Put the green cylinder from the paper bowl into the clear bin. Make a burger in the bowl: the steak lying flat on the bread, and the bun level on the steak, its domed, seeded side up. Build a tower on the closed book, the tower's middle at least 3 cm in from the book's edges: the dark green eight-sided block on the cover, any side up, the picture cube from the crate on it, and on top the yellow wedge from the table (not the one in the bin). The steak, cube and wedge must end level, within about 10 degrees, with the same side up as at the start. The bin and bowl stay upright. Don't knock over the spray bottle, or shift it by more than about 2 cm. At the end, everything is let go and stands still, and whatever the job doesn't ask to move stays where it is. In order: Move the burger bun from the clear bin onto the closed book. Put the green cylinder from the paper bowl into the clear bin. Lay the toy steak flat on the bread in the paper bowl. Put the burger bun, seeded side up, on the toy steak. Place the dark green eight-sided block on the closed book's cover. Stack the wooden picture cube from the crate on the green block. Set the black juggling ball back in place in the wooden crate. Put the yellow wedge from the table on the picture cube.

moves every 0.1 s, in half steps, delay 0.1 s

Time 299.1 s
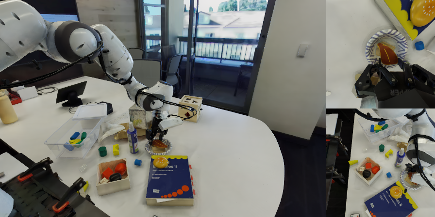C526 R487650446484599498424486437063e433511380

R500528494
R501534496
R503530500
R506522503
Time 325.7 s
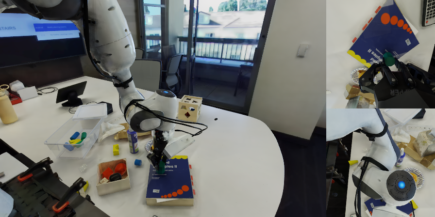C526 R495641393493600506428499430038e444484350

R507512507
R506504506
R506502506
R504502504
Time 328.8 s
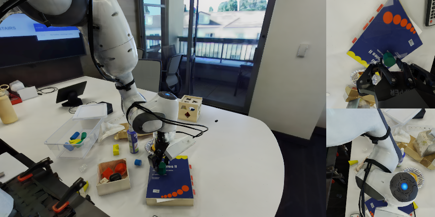C526 R496643393493600505428498430055e445486352

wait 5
R500482500
R500464500
R492436500499510499500
R480412497496520499500
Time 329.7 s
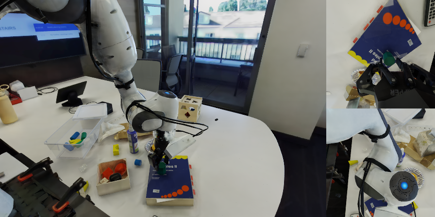C526 R497640394494600505428499431055e442483351

R436408493492546497500
R397412487487570496500
R367440482483588494500
R356462482482598493500
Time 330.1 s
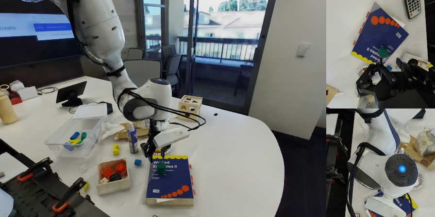C526 R486628393494600502410496456055e433473353

R364486482483604489495
R374502481483608486495
R384514480483608486500
R391520481482608484500
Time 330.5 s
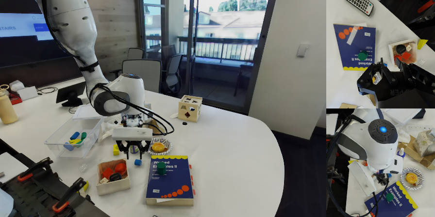C526 R466628391495600495400496503050e419467359

R393522485483606486500
R394524490485602484500
R407524491487586484500
R418524491489570486500
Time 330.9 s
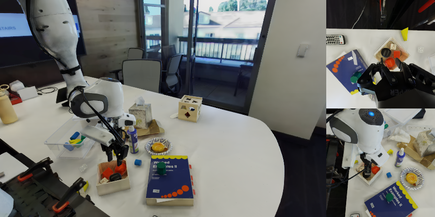C526 R443631388493599487419502559050e407466367

R448524493490548487500
R473522496494532489500
R500518500497518489500
R513514504499508490500
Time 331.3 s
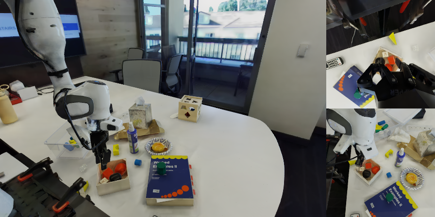C526 R433633386492598484434507575050e401466369

R518512507500504492500
R518510510500502492500
R518510510500500492500
R518510510501500493500
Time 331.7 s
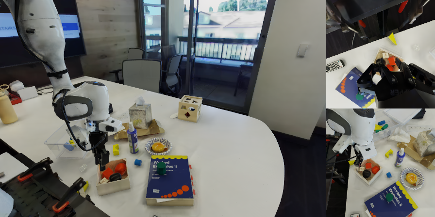C526 R433634386493598484435508576050e401467370

R517510509500498494500
R513508507
R508506509
R507502507
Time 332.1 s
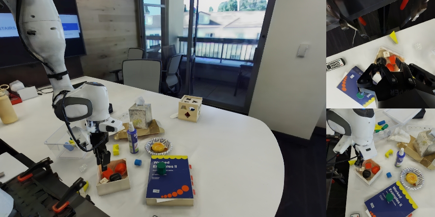C526 R435635386495599484435509575050e401468371

R504500504
hold
hold
hold
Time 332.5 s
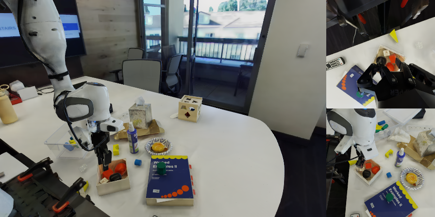C526 R436635387496599484435509575050e401469372

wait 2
R497506497500496506495
R497512494501492510495
R499522490500484517495
R500528489501478524500
R501542490500480523500
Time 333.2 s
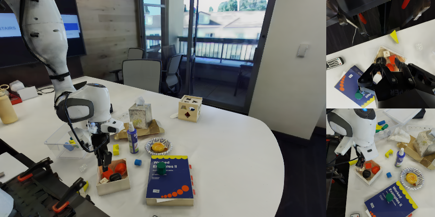C526 R435636386494598484432508573044e403469372

R501554493500484520500
R496560496500488514500
R492562497500490511500
R493556501501492507500
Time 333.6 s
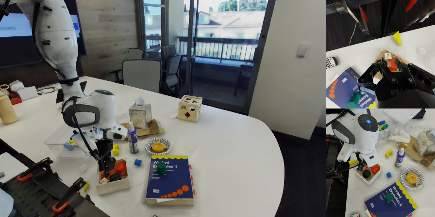C526 R435644384487598482428503569044e410475374

R497548503503494506500
R499542504503496503500
R500538503
R500534503504496501500
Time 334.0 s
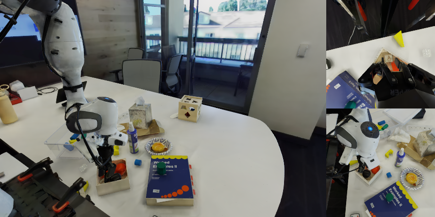C526 R435649383486597481427503568044e413480377

R500532503506496503500
R500524503506496503500
R500516503506496503500
R500510506
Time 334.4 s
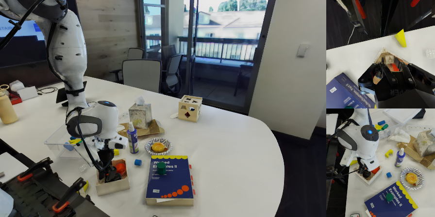C526 R435653383486597481427502568044e415483378

R500506506
R500504506
R500504506
R501502504
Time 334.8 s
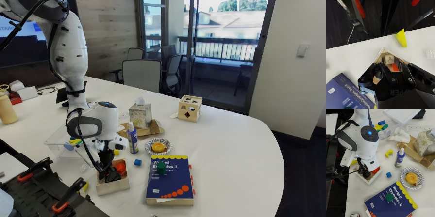C526 R435653383486597483426501568044e416483378

hold
hold
hold
hold
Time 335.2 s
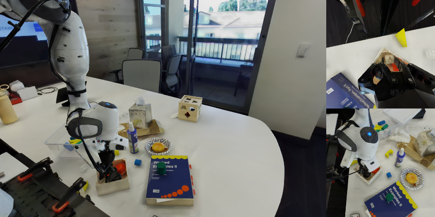C526 R435654384485598484426500567044e418484377

R499500501499500499460
R500500500499502499460
R500500500499502499460
R500500500499500499468
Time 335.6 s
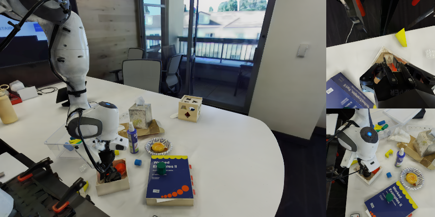C526 R435654384485598484426500567031e418484377

R500500500499500499469
R500500500499500499469
hold
hold
hold
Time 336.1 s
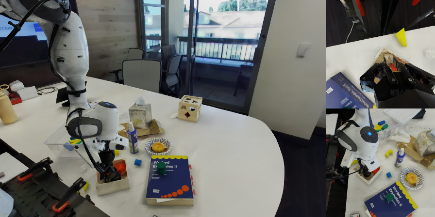C526 R435654384485598484425500567031e417484378

hold
hold
hold
hold
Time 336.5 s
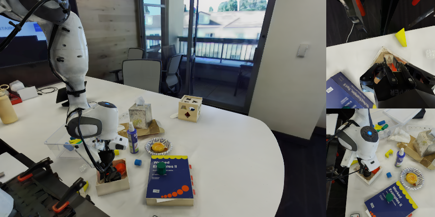C526 R435654384486598483425501567031e417484378

hold
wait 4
R500488500
R500476500
R501460501
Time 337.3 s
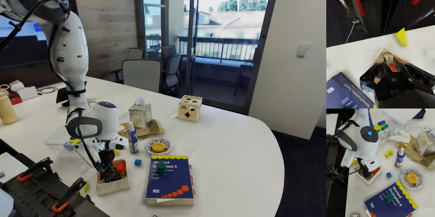C526 R435654384486598483426501567031e416483378

R499444504
R499416507
R499394507
R531378509500500506490
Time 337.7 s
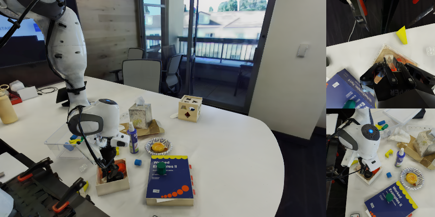C526 R438648385488598483426503567031e413479376

R564368510501500507490
R600374510501500507490
R626386513501500507490
R641404515500500506490
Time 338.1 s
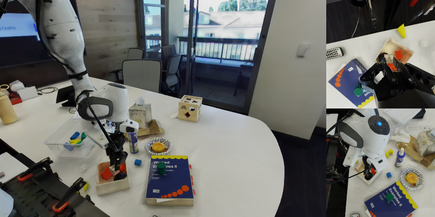C526 R453632388488598483426502568031e410471370

R650420518500498506490
R654440519499498507490
R660452519499496507490
R654480516499494507490
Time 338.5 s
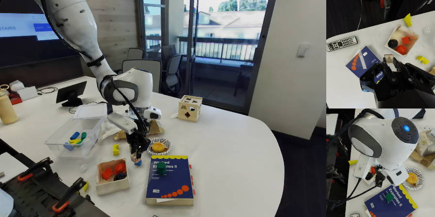C526 R476621392488598485428502570031e415470366

R646504513496492507490
R605538506496492507490
R569560505494492506490
R534564503496492507490
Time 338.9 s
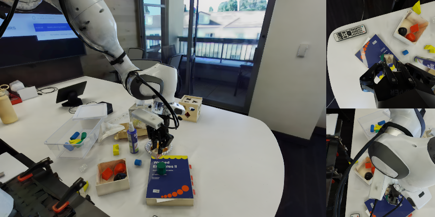C526 R495622393488598484428502570031e423477368

R513558504499492507490
R506534506501492507490
R504514504503494506490
R506500506504496504490
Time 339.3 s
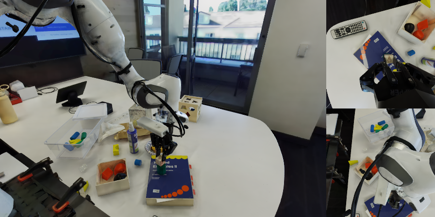C526 R496630393487597481427504569031e426483371

R504494504506496506490
R503494503506496506490
R501494501506496506490
R497496500503496506490
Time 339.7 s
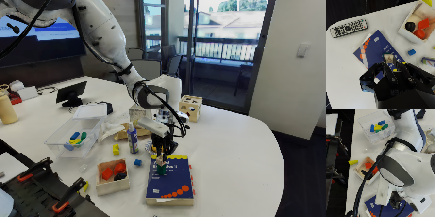C526 R497630394487598482427503568031e427484371

R496494501
R493494501
R493494501
R494494500
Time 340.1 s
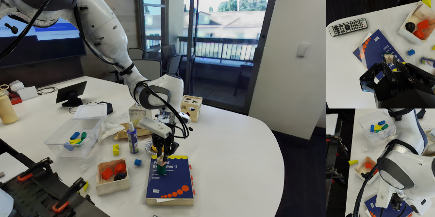C526 R497630394486597483426501567031e428484370

R496494499
R499494499
R499496499
R499498499
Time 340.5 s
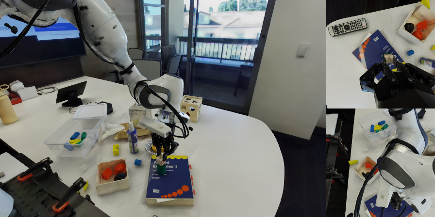C526 R497630394485597483426500567031e428484370

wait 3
R499510496
R497520497
R497526497
R499532496
R501528496
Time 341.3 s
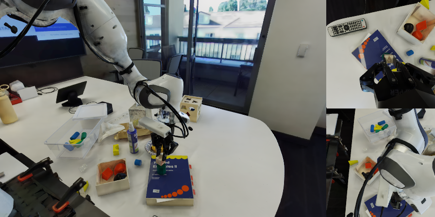C526 R496631394484597483426500567031e428484370

R506524497
R507520499
R508518500
R508518500
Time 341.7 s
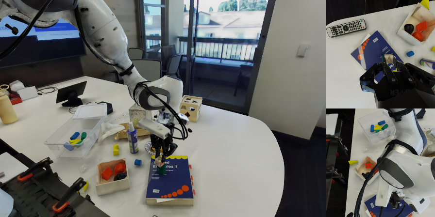C526 R495632394484597482426500567031e428485371

R508518500
R510516501
R510512504
R508508506
R506504506
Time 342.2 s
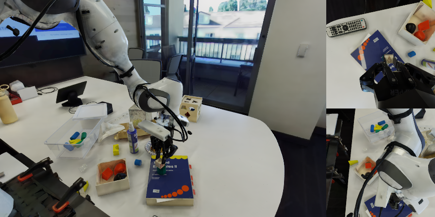C526 R496633393485597482426501567031e429486371

R504502504501502499514
R503502503501502499512
R501502501500502500512
R499502501500502500506
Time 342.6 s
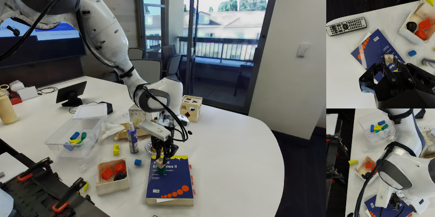C526 R496634393486597483426501567043e429486371

hold
hold
hold
hold
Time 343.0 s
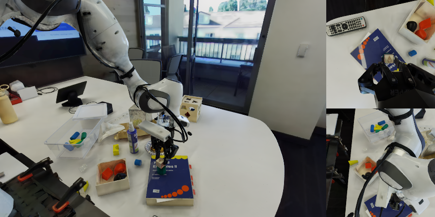C526 R496634394486597483426501567043e429486371

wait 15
R499480499
R499464499
R490442496500502500494
R480424491500506500494
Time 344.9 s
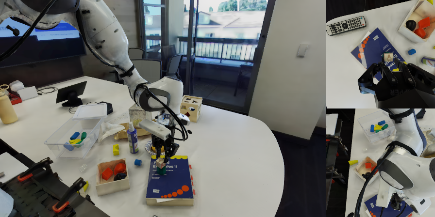C526 R497632395486598484426501568042e428485371

R435430480501524496484
R393442471503540492489
R355478464506560486479
R335510461510572479488
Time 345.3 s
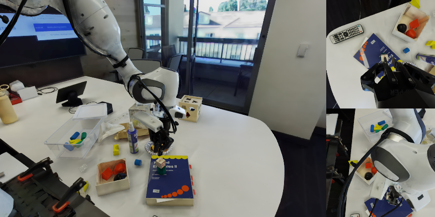C526 R491623394487598487437502577025e423477368

R335532455510576479478
R343542453509574477487
R369538458507560482487
R394530464506548483495
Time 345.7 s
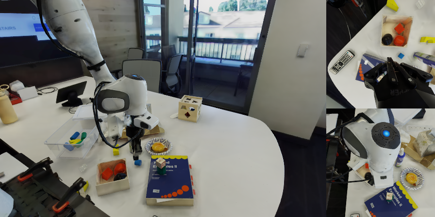C526 R467629391494600496470502596003e414469367

R428518473506532489500
R455512480504522493500
R482502487504512496500
R499496490503506497500
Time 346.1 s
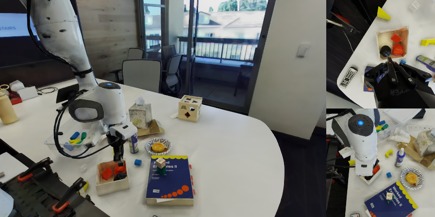C526 R454634387499600499488501599000e412469367

R504494493
R506494494
R503494494
R501496496
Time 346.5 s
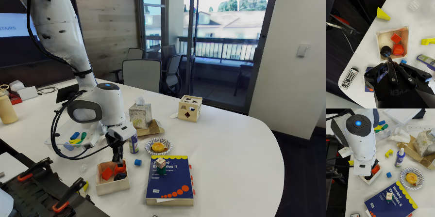C526 R454634387499600499489501599000e413469367

R501496496
R501496496
hold
hold
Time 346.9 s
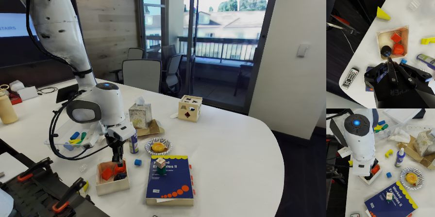C526 R454633386500600500490500599000e413469366

hold
hold
hold
R497516500
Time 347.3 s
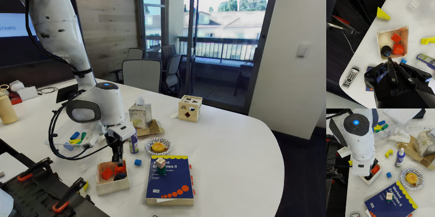C526 R454633386500600500490500599000e414469366

R494528500
R493544499
R496558496
R499560496
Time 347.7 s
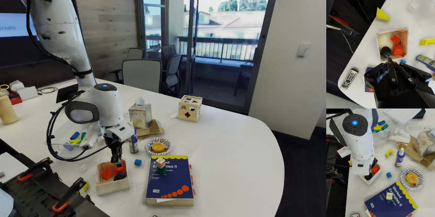C526 R453634387500600501489499599000e415470365

R504558501
R508554506
R511550509
R508546509
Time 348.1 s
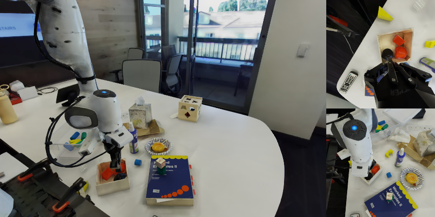C526 R452640385500600500489500599000e421474367

R508544509
R508538509
R507532507
R507526507
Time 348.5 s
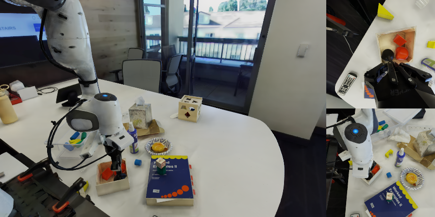C526 R452642385500600500489500599000e423476367

R507524507
R503522506
R497522506
R489522503
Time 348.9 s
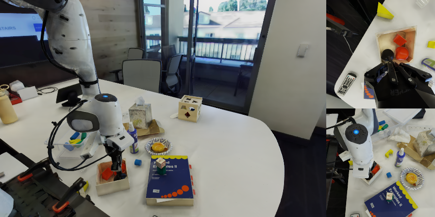C526 R452643386500600500489500599000e424477368

R484520501
R483518500
R480516497
R480514494
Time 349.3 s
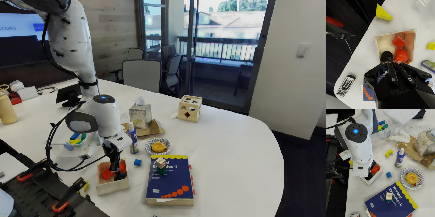C526 R450644387500600501489499599000e425478368

R479512493
R483510491
R489510491
R493510493
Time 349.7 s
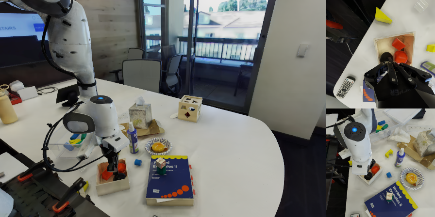C526 R447645387500600501489499599000e425479368

R496510493
R496510493
R496510493
R496508493
R496506496
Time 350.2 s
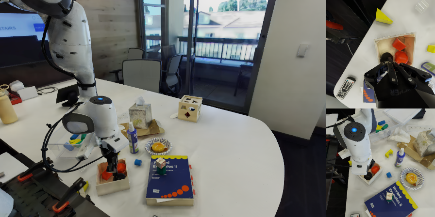C526 R447645386500600500489500599000e426479368

R499504499
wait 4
R501502501
R501504501
R497504503
R493504501
R489504503
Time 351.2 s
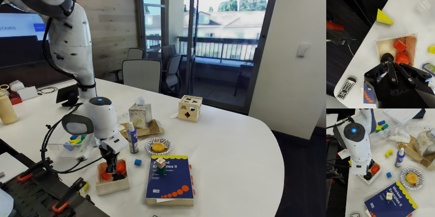C526 R447646385500600500489500599000e426480368

R486504503
R483504500
R483502500
R487502499
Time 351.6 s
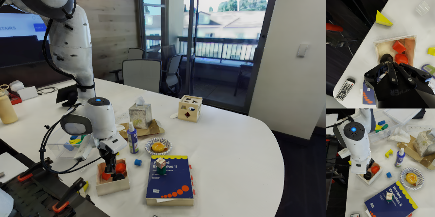C526 R445647386500600500488500599000e426480368

R492500497
R496500496
R497500497
R497494497
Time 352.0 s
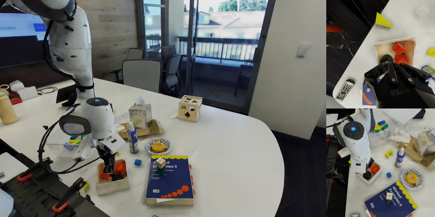C526 R444647386500600500488500599000e426480368

R497488497
R497476497
R499462499
R499446499
R496430501
R489424503
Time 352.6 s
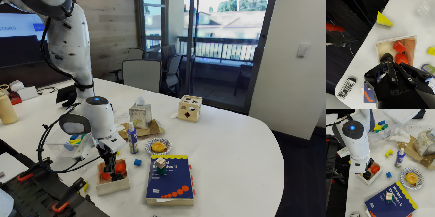C526 R445645385501600499488501599000e424479368

R484420504
R482436504501504504500
R480454503501506504500
R482470501500506506500
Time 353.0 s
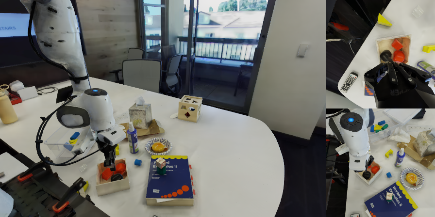C526 R446637386502600499487501599000e416472368

R483480500500506506500
R486484500500504506500
R484484501501504504500
R487484504
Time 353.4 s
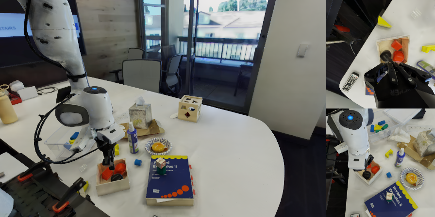C526 R445636385501600499488501599000e414470367

R490486504
R494490503
R497496500
hold
